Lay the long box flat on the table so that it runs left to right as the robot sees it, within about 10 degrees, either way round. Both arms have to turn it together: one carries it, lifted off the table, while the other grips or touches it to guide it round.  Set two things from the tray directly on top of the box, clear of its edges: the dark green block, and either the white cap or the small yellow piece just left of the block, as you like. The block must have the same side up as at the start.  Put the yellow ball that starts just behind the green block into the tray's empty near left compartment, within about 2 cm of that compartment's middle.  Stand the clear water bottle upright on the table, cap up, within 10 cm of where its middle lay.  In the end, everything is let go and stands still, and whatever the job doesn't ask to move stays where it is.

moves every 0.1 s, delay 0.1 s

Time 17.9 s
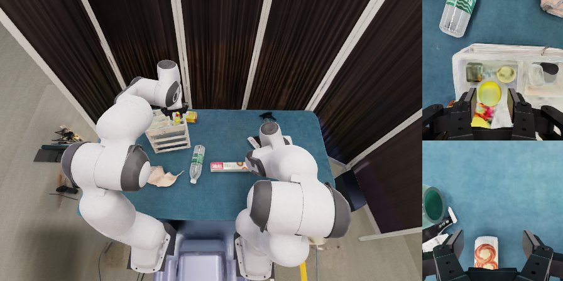C560 R581764371529596501503500400064e549629282 L455736417497600496403497477035e434633308

L499518509503501503500
L499517509503501503500
L499513509503501502500
L499510509502501502500
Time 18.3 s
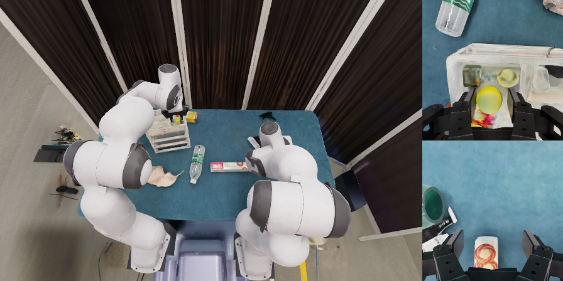C560 R581764371529596501503500400064e549629282 L455740417497600496403496477035e434634309

L499507509502501502500
L500506509502501502500
L500505510502501502500
L500505510502501502500
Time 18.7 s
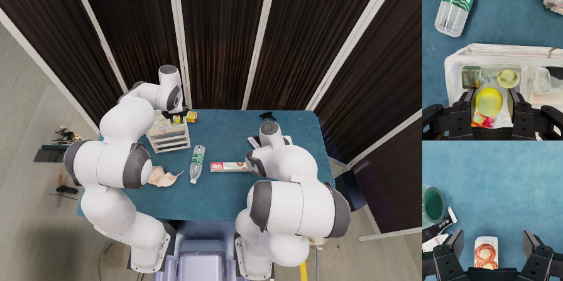C560 R581764371529596501503500400064e549629282 L455741417497600496403496477035e434634310

L500505509502501502465
L500504507502500502465
L500502505501500501468
L499500503500500500473
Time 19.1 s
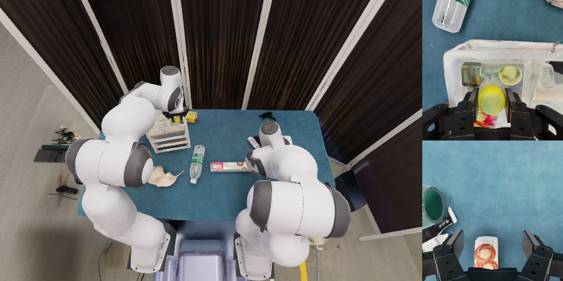C560 R581764371529596501503500400064e549629282 L455742418495600498403495478027e435634311

L499498502500500500473
L499498502500500500473
L499498501
hold
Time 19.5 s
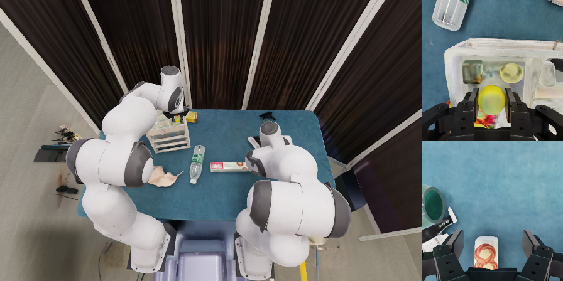C560 R581764371529596501503500400064e549629282 L455742419495600499403495478027e435634311

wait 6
L500486499
L500471499
L495462499
L490457498
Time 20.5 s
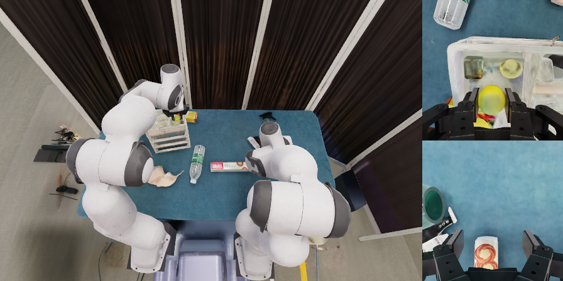C560 R581764371529596501503500400064e549629282 L455741420495600499403495477027e435634311

L470462496500500499490
L453469495500501498490
L437482490500501497490
L428491486500502496490
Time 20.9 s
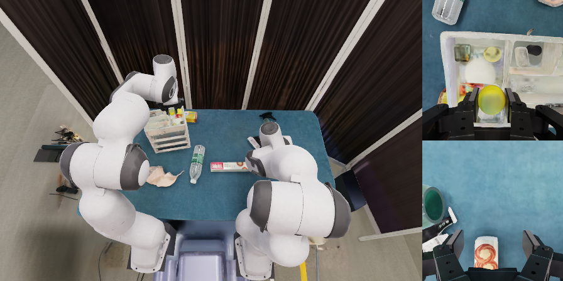C560 R581764371529596501503500400064e549629282 L447729422495600500403495476027e432633308

L436496472499502496490
L448498459499502495490
L469504452500502495490
L483509450501503495490
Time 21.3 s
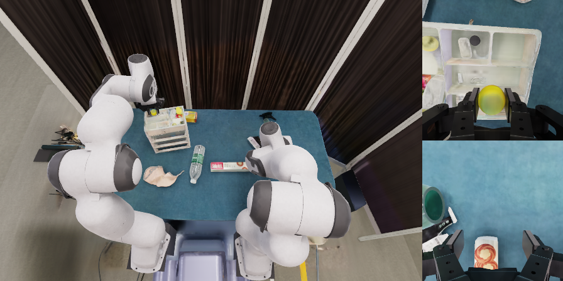C560 R581764371529596501503500400064e549629282 L426728418495600498403495475027e428632303

L495515460502503495490
L501520472503503496490
L503521483503502496490
L503520489503502497490
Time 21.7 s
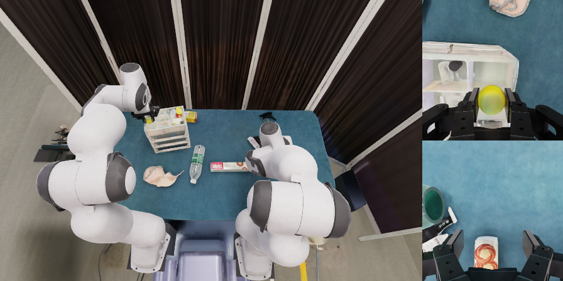C560 R581764371529596501503500400064e549629282 L422732409497600497403497476027e426630297

L503517492503502497490
L503516494503502497490
L502511496502502497490
L502508497502501497490
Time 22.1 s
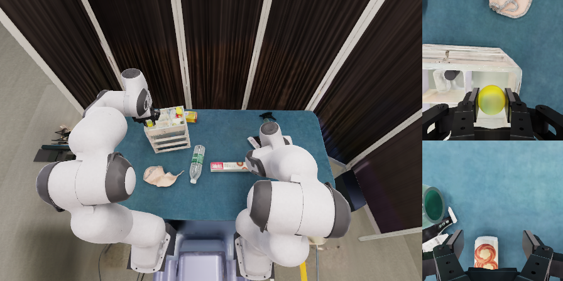C560 R581764371529596501503500400064e549629282 L422736407497600498403497476027e426630296

L502505498502501497490
L502504498502501497490
L502504498502501497490
L502504498502501497490
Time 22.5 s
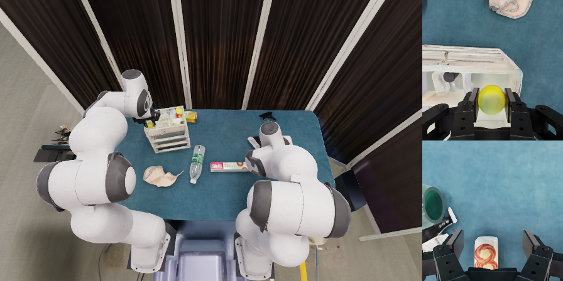C560 R581764371529596501503500400064e549629282 L422737407497600498403497477027e426630297

L502504497502501497514
L503502497501501497506
L504500497501501498506
L503500497
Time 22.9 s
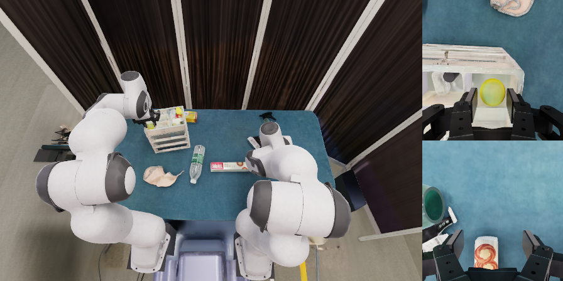C560 R581764371529596501503500400064e549629282 L422738407499600499403499477033e426630296

L502500497
L502500497
L502500497
L502500497
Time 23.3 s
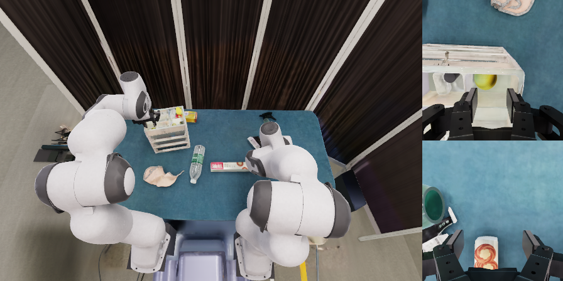C560 R581764371529596501503500400064e549629282 L422738407500600500402500478033e426630296

L502501498
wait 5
L500486499
L500471499
L506468502499486500500
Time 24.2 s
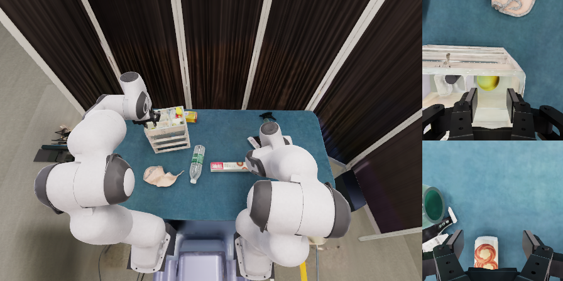C560 R581764371529596501503500400064e549629282 L423738406500600500402500478033e426630295

L511467507500473500500
L521474514500460501467
L530482518499454501467
L536487521499450501470
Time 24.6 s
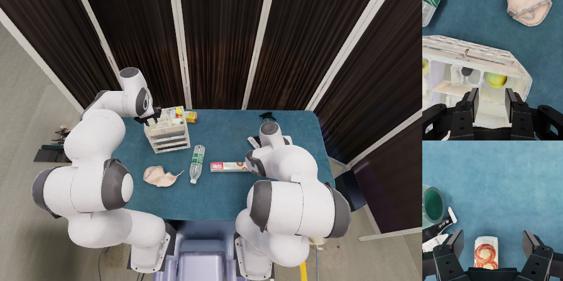C560 R581764371529596501503500400064e549629282 L427731406501600501411501455026e426629292

L539491524498448501479
L539494527498447501487
L539496529498447501500
L538499530498447501500
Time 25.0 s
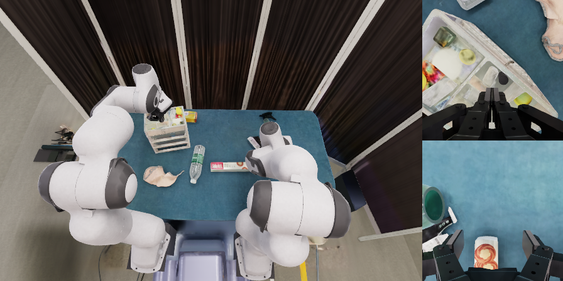C560 R581764371529596501503500400064e549629282 L439729410502600501444502417001e428630295

L537501530498447501500
L533506528498448501500
L530511527498450501499
L520518522498461501499
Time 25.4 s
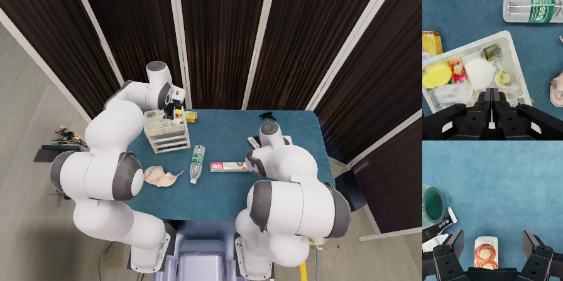C560 R581764371529596501503500400064e549629282 L451731415501600501491501400001e431631301

L512524519499471501499
L505525517500483501499
L501523516501490501499
L500518515502494500499
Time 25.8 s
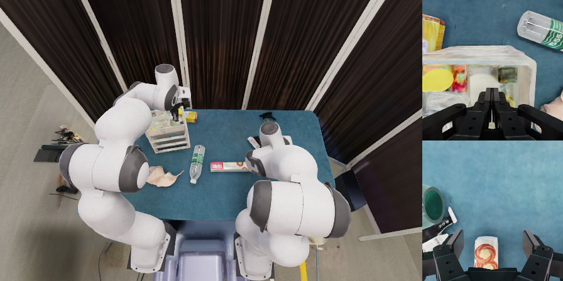C560 R581764371529596501503500400064e549629282 L455739416500600498518498402001e433633307

L500515513502496500499
L500512511502497500499
L499510511502497500499
L499507510502497500499
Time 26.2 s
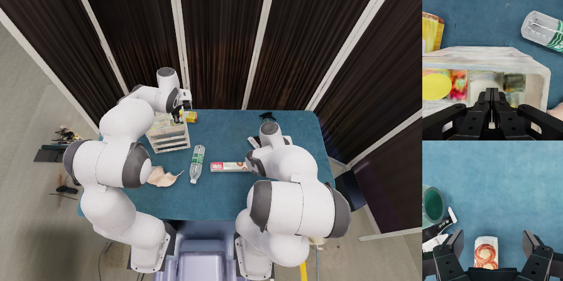C560 R581764371529596501503500400064e549629282 L455743417500600498520498402001e434634310

L499506510502497500499
L499505511502497500499
L499504512502498501499
L498505514502498501499
L498505516502498501499
L497505518
L497504520
L496504521
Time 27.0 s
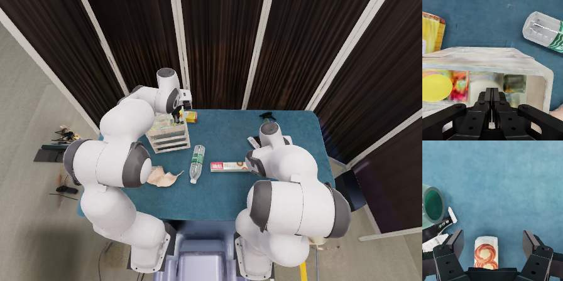C560 R581764371529596501503500400064e549629282 L455744417501600499520498402001e434634310

L496504522
L496504521
L496505520
L496498518
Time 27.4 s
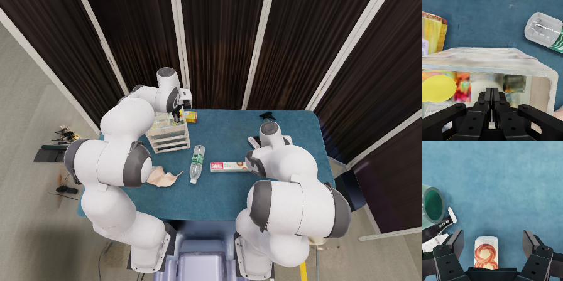C560 R581764371529596501503500400064e549629282 L455744419501600499520499402001e434634311

L496491518
L496485515499498500499
L497480512496498500499
L499474504487498498499
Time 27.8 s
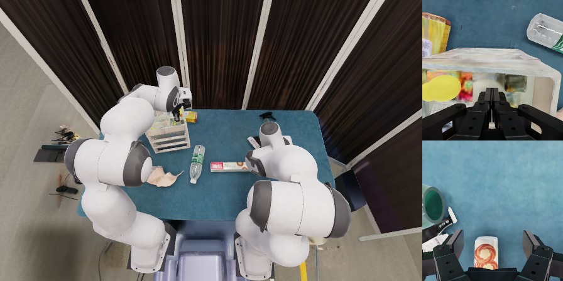C560 R581764371529596501503500400064e549629282 L455743420501600499521499402001e434634311

L501469497479499496499
L503468496475499495499
L503470499475500495499
L502478504479501496530
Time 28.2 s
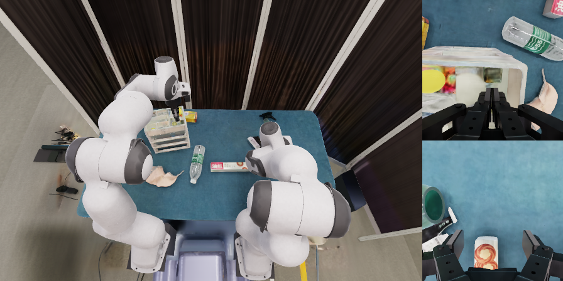C560 R581764371529596501503500400064e549629282 L456736415504598483523483404001e434635313

L501484507483501497530
L500491510489501498527
L498494512494501499519
L497495512497501499510
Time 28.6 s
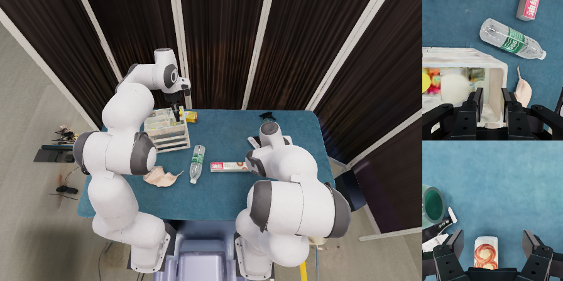C560 R581764371529596501503500400064e549629282 L458730412508593465521464409025e435638320

L496495510
L496494509
L495494509
L496495509
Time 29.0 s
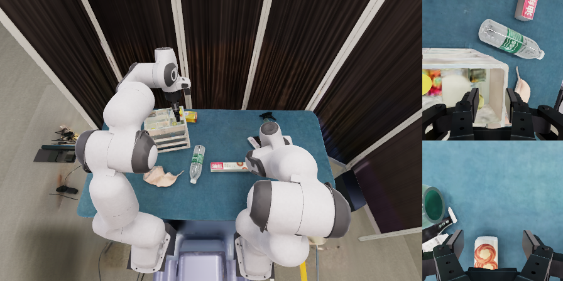C560 R581764371529596501503500400064e549629282 L458730413508593464521463409031e435639322

L498497508
L500498505
L501499502
hold
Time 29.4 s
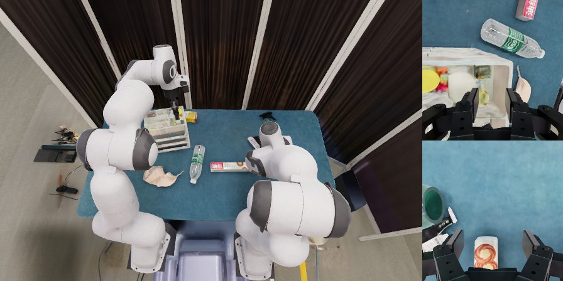C560 R581764371529596501503500400064e549629282 L457729415509593463520462410031e435641324

hold
hold
hold
hold
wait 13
